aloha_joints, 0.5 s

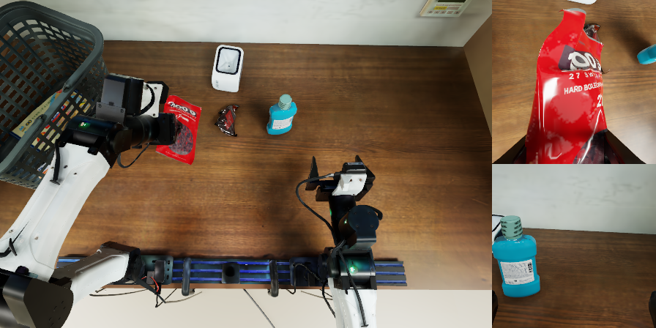R joints 1 0 2 -7 0 0, 243 -243 182, 100 1 -9, 2 -100 4, 96. L joints -13 71 63 -47 10 -12, 310 146 212, 51 -29 -81, -14 -96 26, 42. Camera -29 -26 843, 37 -1 -93, 1 -100 1
[-0.233, 1.247, 1.101, -0.815, 0.166, -0.202, 0.43, 0.016, 0.000, 0.027, -0.117, 0.007, -0.004, 1.00]

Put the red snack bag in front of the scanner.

[-0.344, 1.187, 0.896, -0.636, 0.249, -0.350, 0.00, 0.016, 0.000, 0.027, -0.117, 0.007, -0.004, 1.00]
